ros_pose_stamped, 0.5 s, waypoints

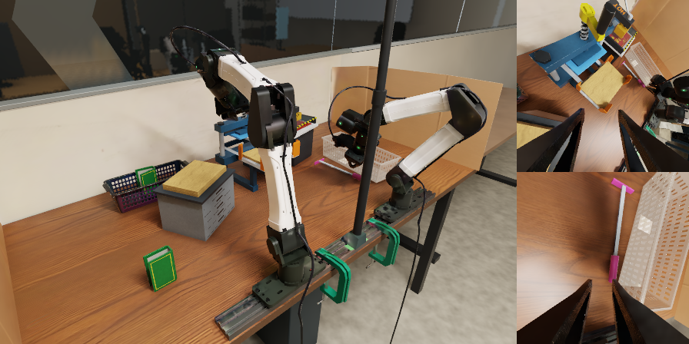R 211 -274 104, 37 -32 -87, 12 -91 39, 27. L 392 100 321, 27 -65 -71, -66 -66 35, 47. Camera -414 679 646, 69 -55 -47, -62 -78 -1
right_pose: {position: {x: 0.2112, y: -0.2735, z: 0.1042}, orientation: {x: 0.963, y: 0.098, z: 0.174, w: 0.184}}
right_gripper: {position: 0.0266}
left_pose: {position: {x: 0.3921, y: 0.1002, z: 0.3206}, orientation: {x: 0.877, y: -0.293, z: 0.251, w: 0.286}}
left_gripper: {position: 0.0469}

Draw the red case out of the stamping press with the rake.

right_pose: {position: {x: 0.2212, y: -0.3208, z: 0.0712}, orientation: {x: 0.978, y: 0.043, z: 0.146, w: 0.140}}
right_gripper: {position: 0.0287}
left_pose: {position: {x: 0.3921, y: 0.1001, z: 0.3207}, orientation: {x: 0.877, y: -0.294, z: 0.251, w: 0.286}}
left_gripper: {position: 0.0474}
